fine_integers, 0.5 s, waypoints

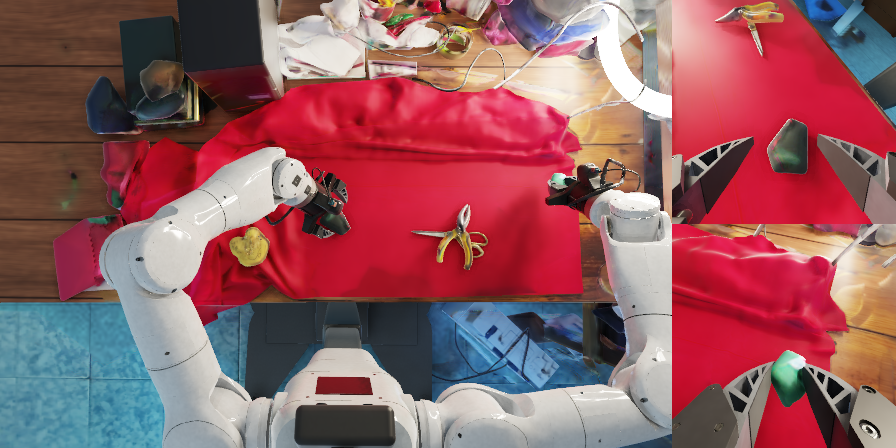R 436 -521 69, 43 12 -89, 26 -96 0, 30. L 355 18 58, -28 -46 -84, -91 40 8, 89. Camera 302 5 1123, 3 1 -100, 1 -100 -1
43632,-52123,6896,-29660,-3974,-7077,2980,35495,1796,5769,14572,-21633,3250,8940

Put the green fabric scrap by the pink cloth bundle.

43611,-52109,6882,-29660,-3972,-7093,0,35257,1979,2606,14586,-21618,3260,8962
